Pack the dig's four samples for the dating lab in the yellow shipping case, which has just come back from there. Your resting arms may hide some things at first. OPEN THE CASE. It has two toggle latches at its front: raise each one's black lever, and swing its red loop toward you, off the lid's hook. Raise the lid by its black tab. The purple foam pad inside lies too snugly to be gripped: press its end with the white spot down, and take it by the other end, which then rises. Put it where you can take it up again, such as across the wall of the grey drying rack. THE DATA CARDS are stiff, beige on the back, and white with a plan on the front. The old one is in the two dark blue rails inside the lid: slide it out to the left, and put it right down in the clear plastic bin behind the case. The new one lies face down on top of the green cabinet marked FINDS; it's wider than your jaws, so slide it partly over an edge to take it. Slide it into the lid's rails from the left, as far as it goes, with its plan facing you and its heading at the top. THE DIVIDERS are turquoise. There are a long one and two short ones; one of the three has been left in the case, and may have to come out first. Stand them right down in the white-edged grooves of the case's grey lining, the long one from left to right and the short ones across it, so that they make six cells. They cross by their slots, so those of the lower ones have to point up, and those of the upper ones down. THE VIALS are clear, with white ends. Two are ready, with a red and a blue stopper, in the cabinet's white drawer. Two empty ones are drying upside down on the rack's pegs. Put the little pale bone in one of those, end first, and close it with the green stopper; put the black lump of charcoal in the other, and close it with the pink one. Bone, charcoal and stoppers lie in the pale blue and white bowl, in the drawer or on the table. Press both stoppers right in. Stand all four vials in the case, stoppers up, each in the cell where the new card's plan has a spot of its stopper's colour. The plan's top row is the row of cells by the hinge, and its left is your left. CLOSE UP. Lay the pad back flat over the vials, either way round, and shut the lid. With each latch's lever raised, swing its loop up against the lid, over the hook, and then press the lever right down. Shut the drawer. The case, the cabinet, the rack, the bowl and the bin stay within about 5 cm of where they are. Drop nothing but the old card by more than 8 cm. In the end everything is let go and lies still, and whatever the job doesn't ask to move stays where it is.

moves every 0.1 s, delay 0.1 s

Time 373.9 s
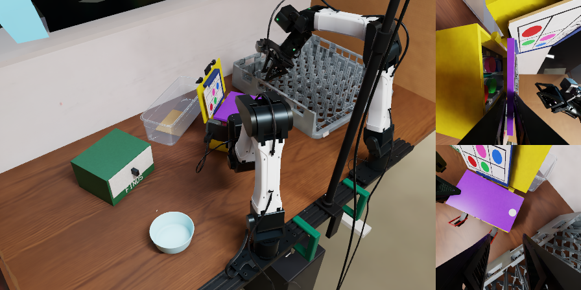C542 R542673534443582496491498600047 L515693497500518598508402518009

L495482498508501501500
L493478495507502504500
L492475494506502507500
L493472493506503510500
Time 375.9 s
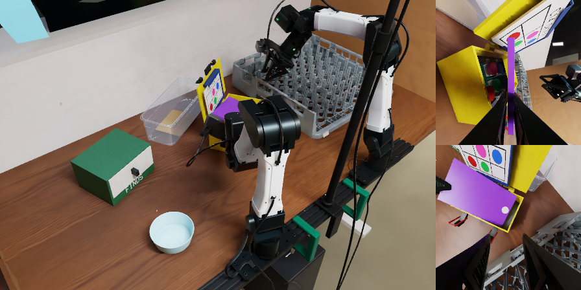C542 R542674534443582496491498600047 L513690492501523597533408521008

L499484504505500499500
L499485504505500499500
L499488503504500499500
L500490502503500499500
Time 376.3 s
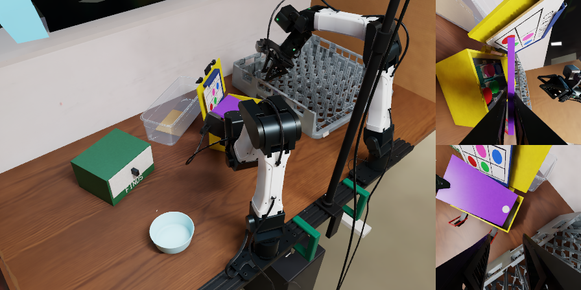C542 R542674534443582496491498600047 L513688493501521598533408519008

L500493502
L500497501
hold
hold
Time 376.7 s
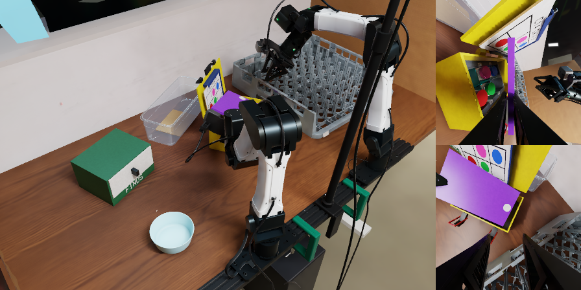C542 R542674534443582496491498600047 L513686493501518598532407517008

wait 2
L501502500499500498500
L502502499498501497500
L502502499497501495500
L502501499497501495500
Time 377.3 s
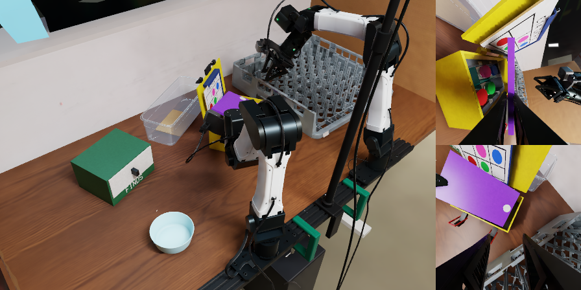C542 R542674534443582496491498600047 L513687493502521598530406519008

L502498500499501496500
L501498500
hold
hold
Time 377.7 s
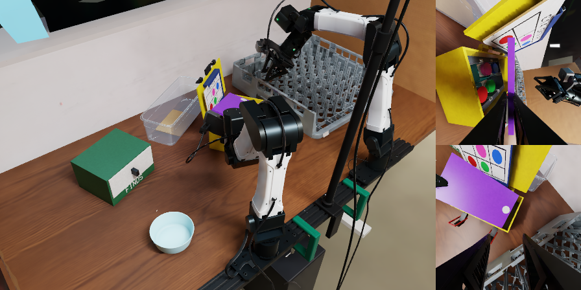C542 R542674534443582496491498600047 L513686493503521598527406520008

hold
hold
L501502500499499498500
L501504500499499495500
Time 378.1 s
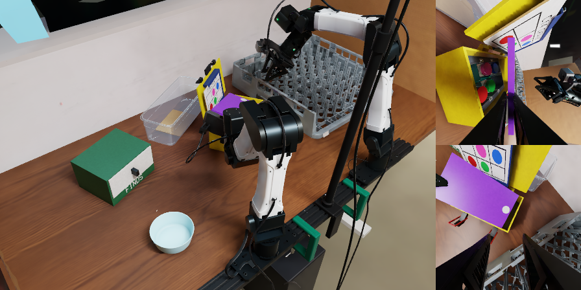C542 R542674534443582496491498600047 L513686493503521598526406520008

L501506500498498493500
L501507500497498492500
L501509500497497491500
L501509500496497491500
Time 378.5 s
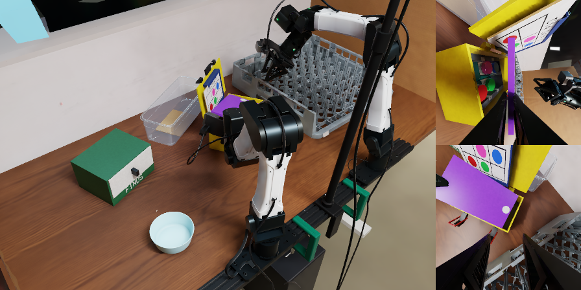C542 R542674534443582496491498600047 L513687493503523597519404522008

L500511500496497491500
L500511500496497491500
L501509500497498494500
L501509500497498496500
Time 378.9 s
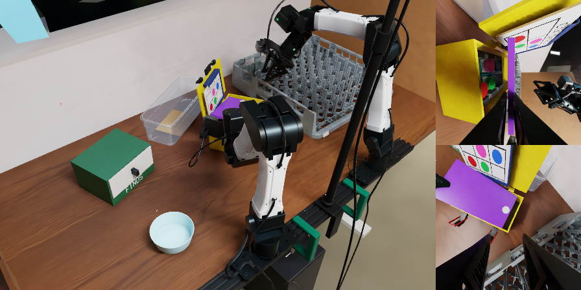C542 R542674534443582496491498600047 L513688492503525597511404524008

L501508501498499498500
L501507501
L501507501
L501507501
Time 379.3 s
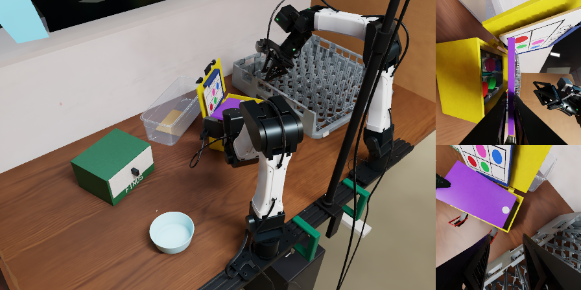C542 R542674534443582496491498600047 L513688492503525597509403524008

L500507500
L500506500
L500504500
hold
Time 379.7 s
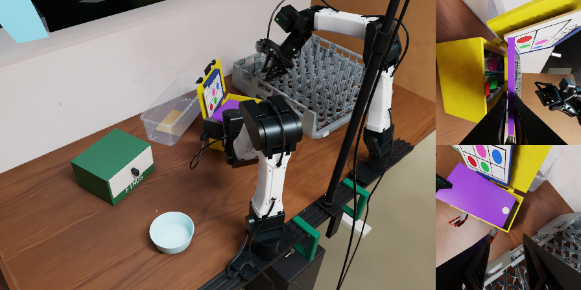C542 R542674534443582496491498600047 L513690492503526596508404526008

hold
hold
hold
hold
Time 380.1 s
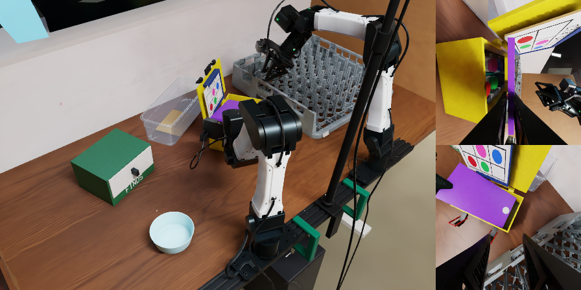C542 R542674534443582496491498600047 L512690493502526597508404526008

hold
hold
hold
L501504501
L501508502
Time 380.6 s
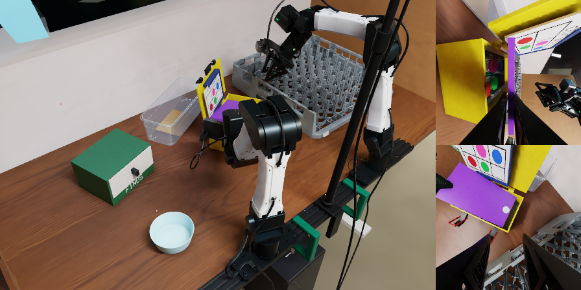C542 R542674534443582496491498600047 L512690493502526597509404525008

L502511503501500500500
L502512503
L502513503
L502514502499500498500
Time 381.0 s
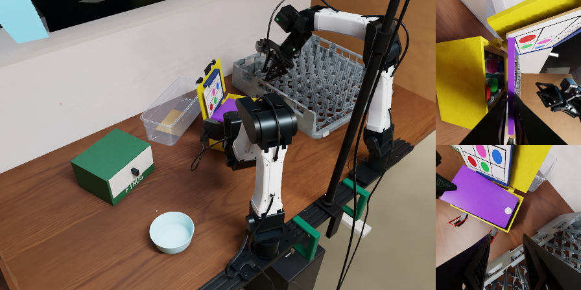C542 R542674534443582496491498600047 L513693495502524597509403523008

L502512504
L503511505501500498500
L502507504
L501503502
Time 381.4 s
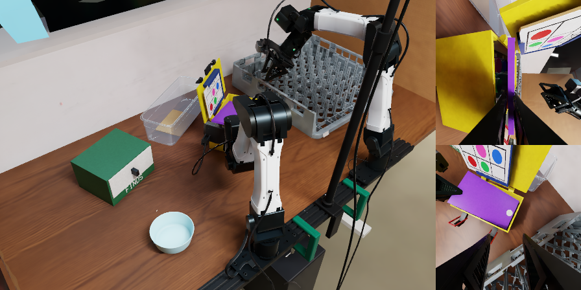C542 R542674534443582496491498600047 L514696496503522597508403522008

hold
hold
L499499502
L499498503
L499498503
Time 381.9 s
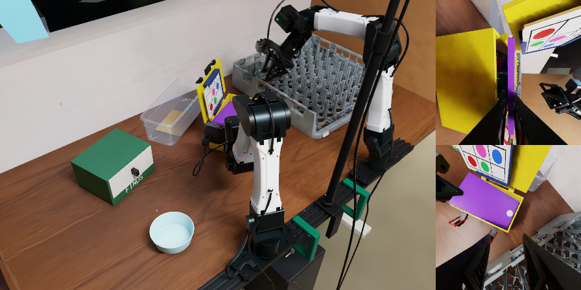C542 R542674534443582496491498600047 L514696496503522597508403522008

L499499503
L500499502499500500510
L500500502499500500510
L500497496500500500507
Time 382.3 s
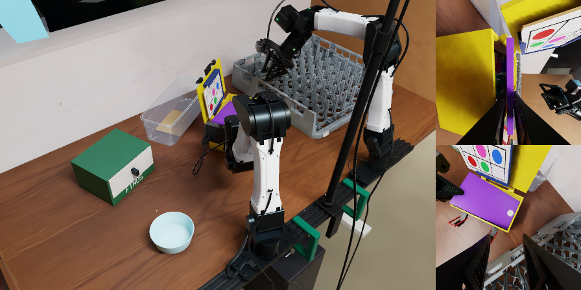C542 R542674534443582496491498600047 L513695497502522598508403522017

L500498488
L500496482
L500494476
L501491474
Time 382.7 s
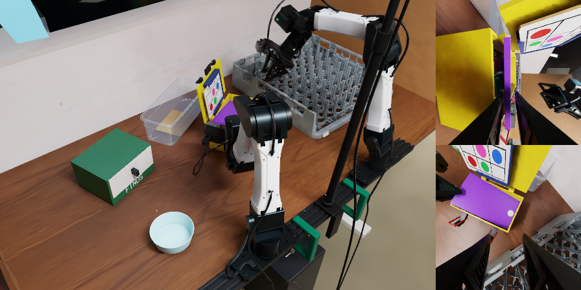C542 R542674534443582496491498600047 L514695494502522597508403522017

L499492473
L498493474
L500495476
L501498482
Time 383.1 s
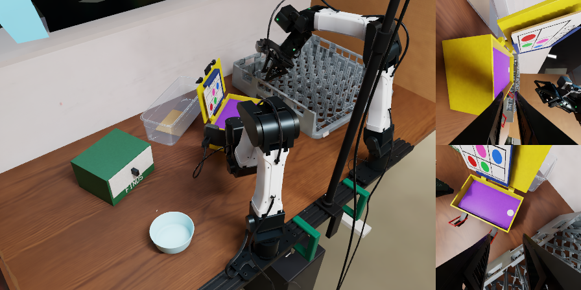C542 R542674534443582496491498600047 L513692489501522598507403522017

L502500488
L501503491
L501504491
L501504491
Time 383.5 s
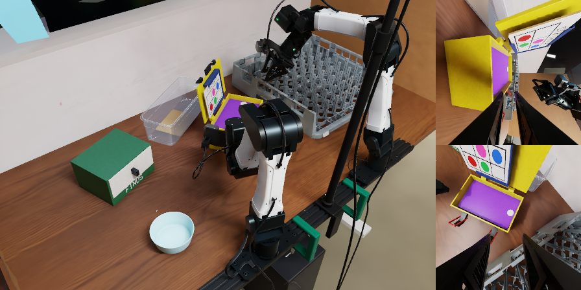C542 R542674534443582496491499600047 L514690487501521598507402521017

L501504491
L501502493
L501500496
hold
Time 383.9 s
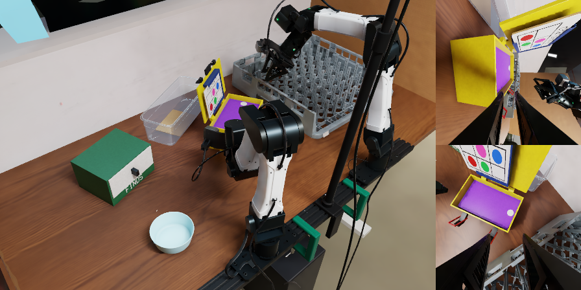C542 R542674534443582496491499600047 L514691485503522597508403522017

hold
hold
hold
hold
R494499498500502500519 L500499495498500501500
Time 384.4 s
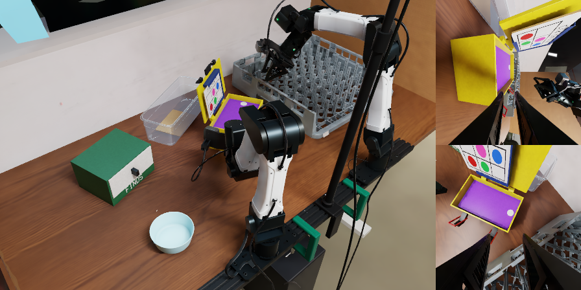C542 R542674534443582496491499600047 L514691485503522597508403522017

R489498497500503499519 L501498490497500501500
R476492494500508500510 L502492478495500503500
R462486491500512501500 L504489468493500504500
R446474488501517504500 L510484463493500506500
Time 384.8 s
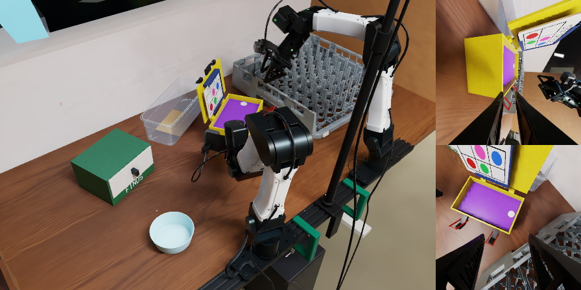C542 R537672532443582498495499600066 L515692477502533594507406533017

R438466487501522507500 L516482464493501507500
R434462484501525511500 L524485467493501508500
R434460483501527514500 L529488470492500508500
R438465487500527516500 L529489474492498508500
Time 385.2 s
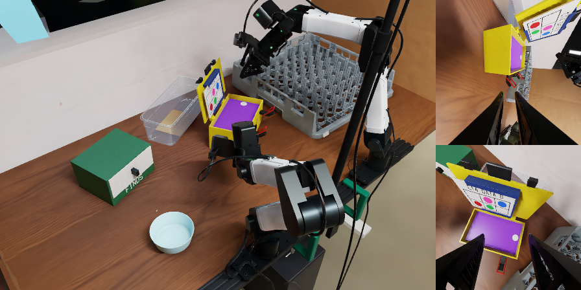C542 R515661524434574511511496599066 L524690462505545589513411544017

R442469491499527517500 L524487477493495508500
R459486501498521511500 L512479487498493507500
R474499509498516505500 L503477495501491505500
R487502511500510502500 L495480501503491503500
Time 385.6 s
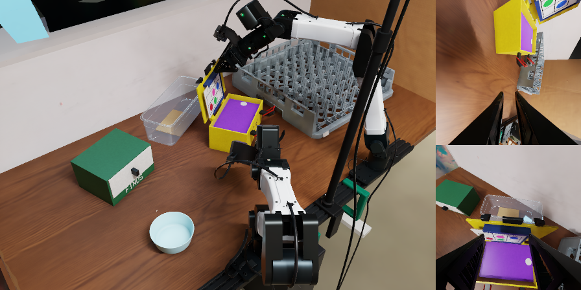C542 R499656519428566521528500596066 L534690454504555584520418553017

R492497510501507502500 L494482504504493502500
R494491506502504503500 L494484505503494501500
R494489504502503504500 L497485505503496501500
R494491503502503503500 L498484506503497500500
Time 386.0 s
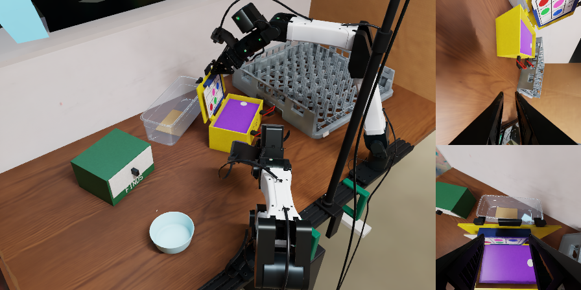C542 R498657521429566524532500595066 L532690453500555584520418553017

R495492503502502503500 L498485506503497500500
R497493503502502502500 L498489505502498500500
R498496502 L499496502
R498498501
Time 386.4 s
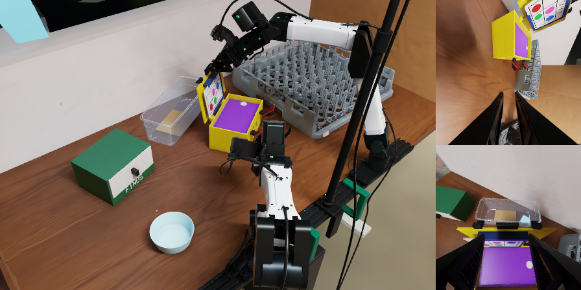C542 R498656522428564526534500594066 L532686454498552585519416552017

hold
hold
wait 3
R496503500
R492507502
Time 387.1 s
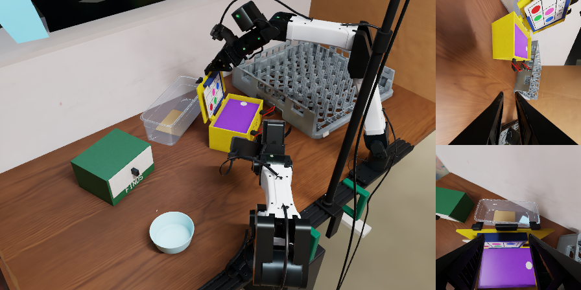C542 R497655523428564527535499594066 L532686455498552585518416552017

R487512504
R485515505499499499500
R486514505
R487511504
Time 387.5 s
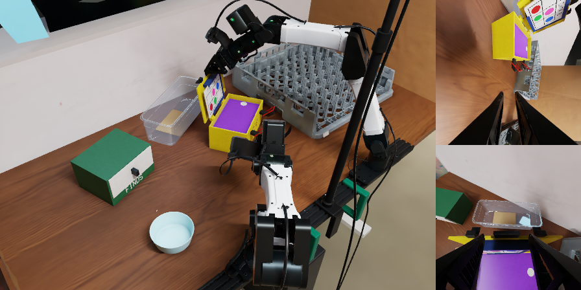C542 R492660525428565527534499594066 L532686455498552585518416552017

R492505502
R496500500
R499498499
R500497499
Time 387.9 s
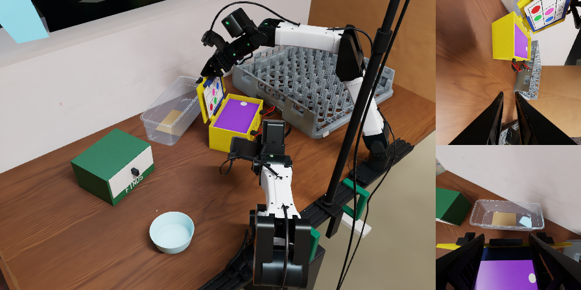C542 R490661525428565527534499594066 L532686455498552585518416552017

R500499499500499501495
R500499499500499501495
R501500499499499500495
R502502498499499499495
